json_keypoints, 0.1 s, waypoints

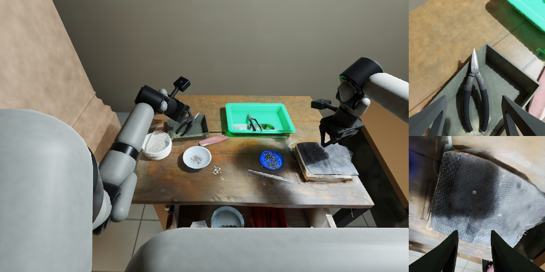R 495 -344 113, 0 0 -100, 35 -94 0, 34. L 660 135 96, 53 -43 -73, -65 -76 -2, 57. Base. Camera 62 57 595, 69 0 -72, 0 -100 0
{"right": {"points": [495.7, -344.2, 232.6, 485.8, -319.2, 112.5, 504.7, -369.7, 112.6]}, "left": {"points": [596.9, 187.2, 184.3, 635.3, 106.2, 95.7, 685.2, 164.8, 97.2]}, "base": [0.0, 0.0, 0.000]}

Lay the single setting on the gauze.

{"done": true}
